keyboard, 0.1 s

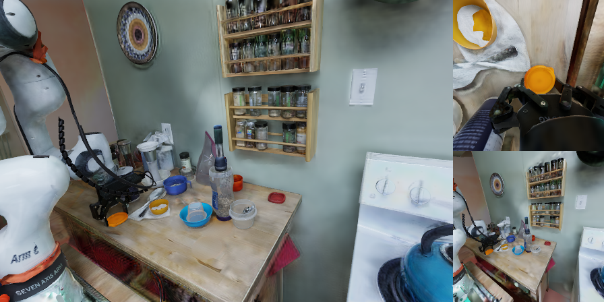R -470 516 729, -1 100 -1, -55 -1 -83, 78. Camera 519, -3 35 94, 100 9 0

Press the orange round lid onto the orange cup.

> x7
